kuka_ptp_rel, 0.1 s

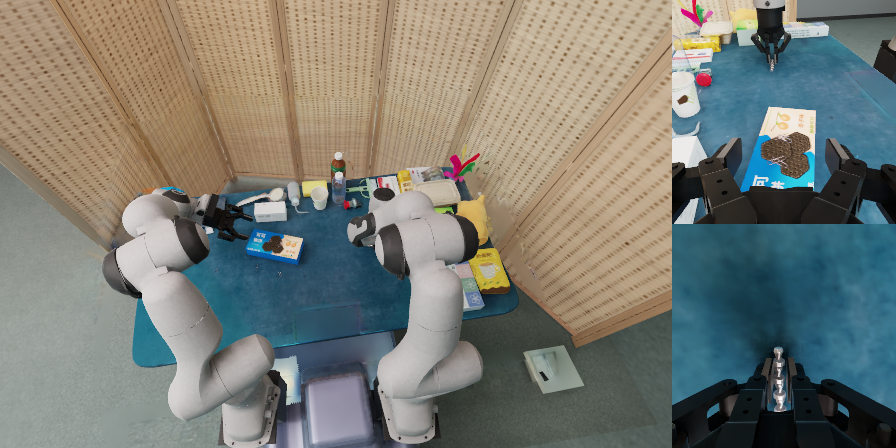R joints 9 26 -2 -129 1 155 57, 529 -196 25, -2 -1 -100, -99 11 1, 11. L joints 31 34 -6 -104 -47 94 99, 538 290 157, -10 -88 -46, -99 11 0, 70. Camera -152 -15 1259, 54 -2 -84, -3 -100 0

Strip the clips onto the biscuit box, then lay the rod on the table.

R: PTP_REL {A1 -0.14, A2 0.02, A3 0.11, A4 -0.01, A5 -0.10, A6 0.03, A7 0.06}
R: GRIP(0.0)
